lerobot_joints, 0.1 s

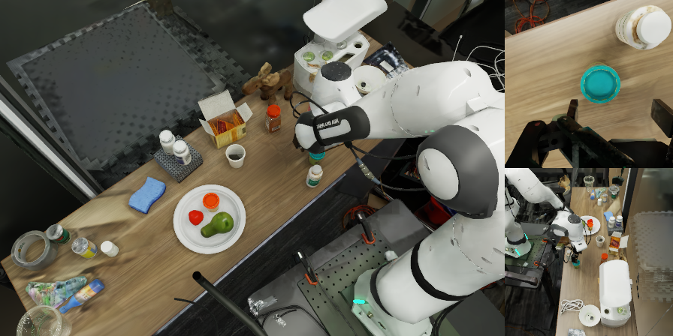R joints 3 3 -12 -146 -2 150 0, 456 -69 93, 2 -2 -100, 13 99 -1, 76. Camera 55 379 1046, 40 -23 -89, -50 -87 -1
{"j1.pos": 3.1, "j2.pos": 3.0, "j3.pos": -11.7, "j4.pos": -146.1, "j5.pos": -2.2, "j6.pos": 150.5, "j7.pos": 0.2, "grip.pos": 92}

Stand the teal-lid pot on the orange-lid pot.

{"j1.pos": 2.2, "j2.pos": 3.0, "j3.pos": -12.1, "j4.pos": -146.8, "j5.pos": -0.2, "j6.pos": 149.9, "j7.pos": -3.5, "grip.pos": 92}
